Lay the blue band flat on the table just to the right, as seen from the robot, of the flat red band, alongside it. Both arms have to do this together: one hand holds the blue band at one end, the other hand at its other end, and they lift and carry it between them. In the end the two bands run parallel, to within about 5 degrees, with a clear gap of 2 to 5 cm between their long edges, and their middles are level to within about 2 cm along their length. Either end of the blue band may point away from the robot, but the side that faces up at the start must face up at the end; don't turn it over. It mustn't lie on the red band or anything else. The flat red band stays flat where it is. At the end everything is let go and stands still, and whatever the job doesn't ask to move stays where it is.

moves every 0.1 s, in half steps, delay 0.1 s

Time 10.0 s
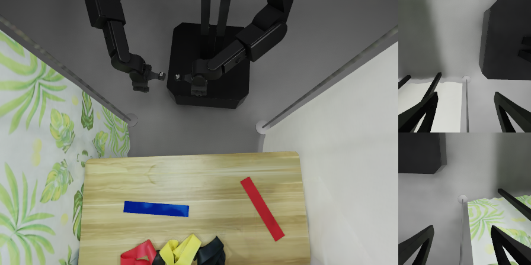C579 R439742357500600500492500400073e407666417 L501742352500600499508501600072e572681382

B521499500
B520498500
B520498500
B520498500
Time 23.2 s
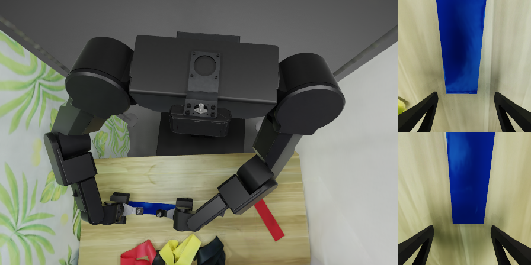C579 R418751220500600500491500400073e390666277 L483751215499600501507499600073e552681243

R505516491 L498514496
R507514491 L496514500
R507512489 L494512499
R507512489 L492510499
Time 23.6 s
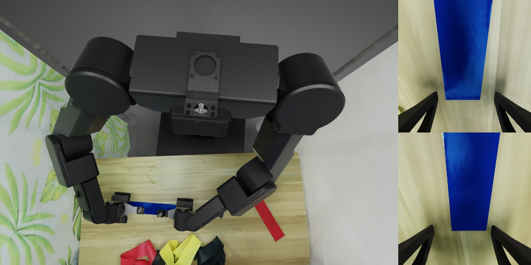C579 R418755221500600500490500400073e391667276 L484755214500600501507499600073e551680241

R507510489 L494506497
R507508491 L494504497
R507502489 L493500495
R507500489 L493500495
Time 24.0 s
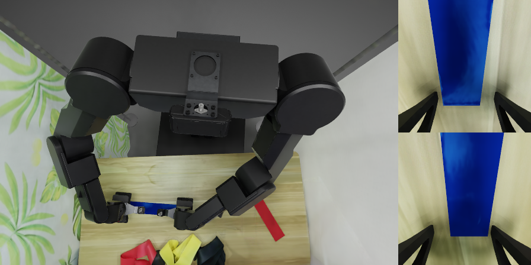C579 R418757221500600501490501400073e392667275 L483757215500600501507499600073e550680241

R507498489 L496500496
R507498489 L496500496
R507498491 L496498496
R507498491 L496498496
R507498491 L496500496
R504498496 L496498496
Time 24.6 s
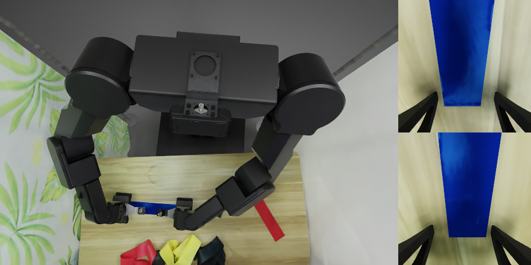C579 R419757220500600500491500400073e392667275 L483757214500600501508499600073e550679241

hold
hold
hold
R500504500 L498502498
R500508500 L498506500
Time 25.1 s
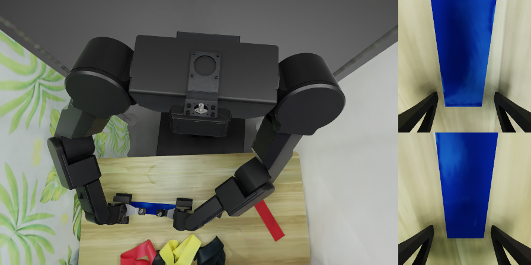C579 R419757219500600500491500400073e393667274 L483757214500600501508499600073e549679241

R500506502 L500506500
L502506502
L502506502
R502504500 L502506502
R502504500 L502506504
L502506504
L502506504
L504506504
R502504502502500500460 L504506504502498500460
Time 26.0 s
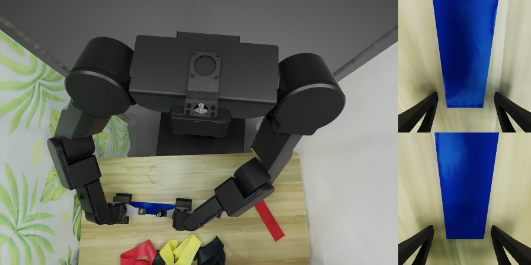C579 R419757219500600500491500400074e393667274 L482757214500600500508500600072e549679241

R502504502502500500460 L502506504502498500460
R500504502500502500460 L505506506502500500460
R500504504500500500460 L504504504502500500460
R500504504500500500460 L504504502500500500460
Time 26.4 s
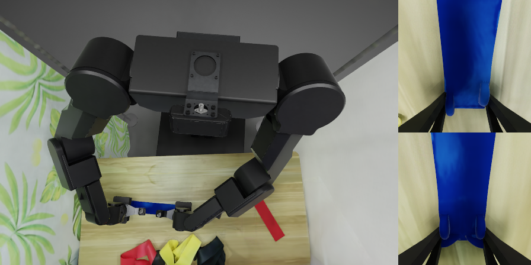C579 R419757219500600500491500400048e393667274 L482757213500600500508500600048e549679240

R500504504500500500460 L504504504502500500460
R500504504 L504504504
R500504504 L504504504
R500504504 L504504504
R500504504 L504504502
R500504504 L504504502
R500504504 L504504504
R500504504 L505506506
R500504504 L504504504
R500476504 L504476504
R502448504 L504448502
R526416503498508498490 L517416488498506504490
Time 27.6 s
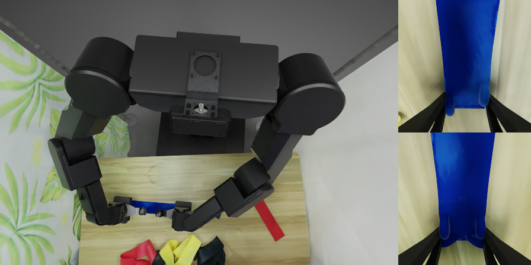C579 R420755219499600501491501400048e393667275 L482754214502600501508499600048e550679240

R539402512498512498490 L538402480497512506490
R562430520497512494490 L557422468495512507490
R568456517497514494490 L559444466494514505490
R574468521500514496490 L563454464496516500490e565462464
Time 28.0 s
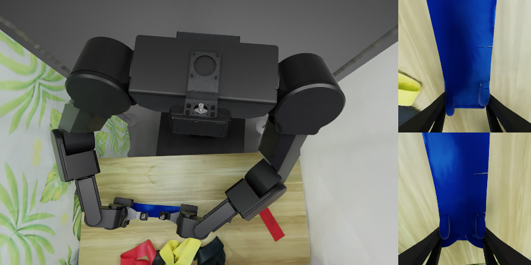C579 R426739220497600501481500402048e392670281 L489740212500600502517498598048e559678239

R552480519500506496490 L543468472496508502490e549464465
R556486517497506494490 L551480467492512499490
R562488518500516498490e509510505 L550484479498518502490
R585490528501516494490e514512503 L568486473498518498490
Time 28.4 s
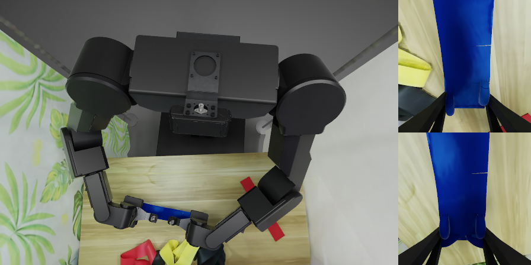C579 R435735221496600500473499404048e396673283 L497735207499600501524499597048e567672234

R559494524 L553484471496510498490
R560494518499506494490 L546488475498510500490e536464476
R562500522502514498490 L546494481500518502490e538460476
R587502530501514494490e530520497 L571492467496518496490
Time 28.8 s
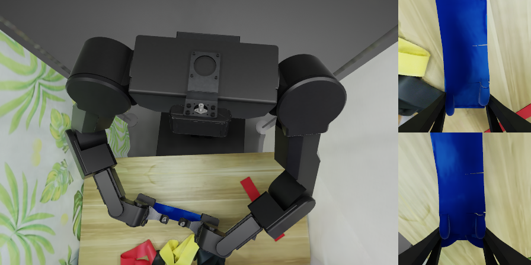C579 R448734223497600500461499408048e400676282 L506734204498600502536499593048e575667230

R560500522500508496490e507500487 L556494474496508496490
R552498521500502500490 L549498483500510498490
R553490503498512500490 L550500481500516500490
R577490507500514496490e539518484 L569496467498514496490
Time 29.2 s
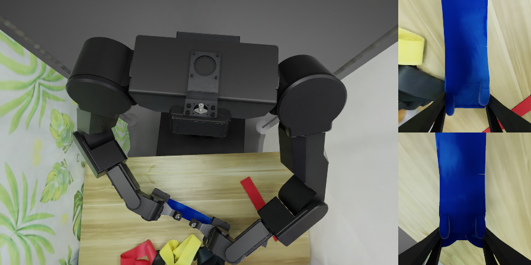C579 R459735227498600502454501411048e404679282 L514734200498600502545499589048e579662228

R565492512499508494490e520506480 L556494474500506496490
R552496515500504498490 L550496481500508496490
R559492504500512498490 L548498481502514498490
R579492508502514496490e529498451 L564494472502514496490
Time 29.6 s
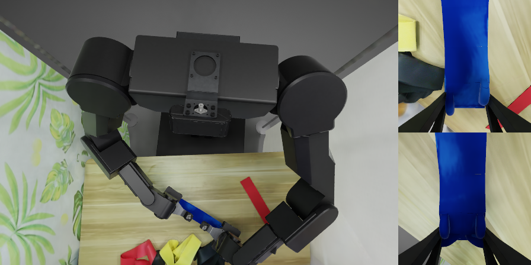C579 R471735228499600502443501418048e411682278 L524734196499600502555499584048e584657225

R559492508e514490454 L550494475498508496490e520458480
R551490505500504498490 L548496481500508496490e520456480
R561494508502512496490 L555498485502516496490
R584494512501510494490 L562492476502516496490
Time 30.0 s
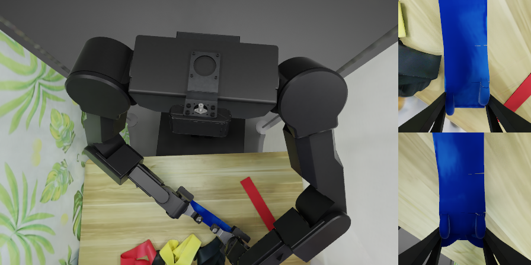C579 R483735229500600503435502424048e416682271 L532734192500600503562498578048e586650222

R559494508502506496490e530494461 L549492483500508496490
R545498504502506500490e529494463 L545496486500508496490
R551502503502512500490 L545502488504514498490e506458481
R573506511504514498490 L560496478501516494490e506448477
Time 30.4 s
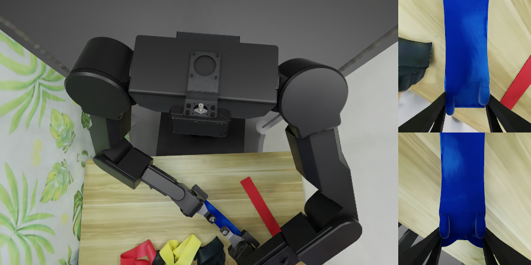C579 R495734230502600502430503429048e424682264 L539734189501600505569496572048e588643219

R560502514506508495490e544502480 L552492477499508494490
R548512515506508497490e536498478 L549502487502506496490
R545516508504512502490 L549510487502512496490
R565516506504514500490 L561508484501514494490
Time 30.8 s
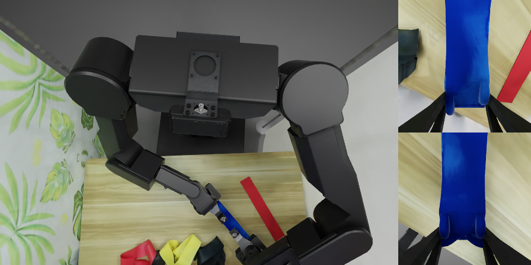C579 R507735232504600505423506436048e434684261 L547735186503600505576494565048e587637216

R559504508502508496490 L547500483499508494490
R548516513504508498490e541496484 L549508487501506494490
R548532515506514499490e547496483 L547518487502512498490
R560534514506512501490 L557522483501512494490
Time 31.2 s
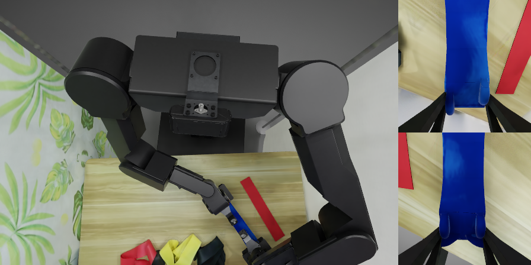C579 R519737232507600504418508443048e445684259 L555737183505600506582492557048e586634214

R553512505502508498490 L539510488502506496490
R541528510504506498490 L535522489500506496490
R531548509504510500490e538496494 L527534487498508500490
R526556520508510503490e540496496 L531540493500506496490
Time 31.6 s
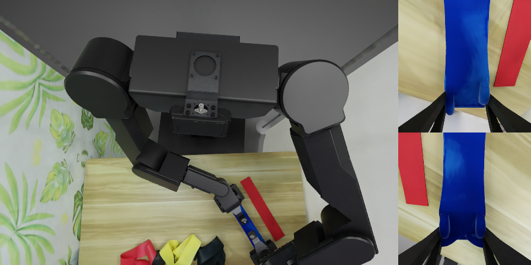C579 R530741231510599503415510449048e455684258 L563741179507600505585492552048e585634214

R526540518504502504490 L520540504504506498490
R519522508 L515528507
R503526512506504501490 L511524505
R497530510 L503526506
